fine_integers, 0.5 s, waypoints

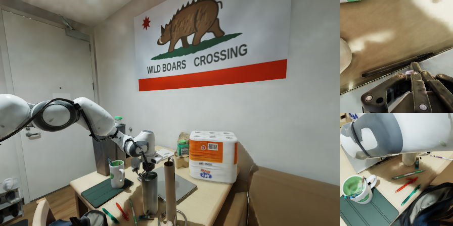R 717 2 34, 0 1 -100, 51 86 1, 0. Camera 224 -624 575, 74 66 -11, 67 -75 -2
71703,232,3381,-8367,-30205,-125,0

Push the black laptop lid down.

69237,106,4052,-8263,-30227,-17,40
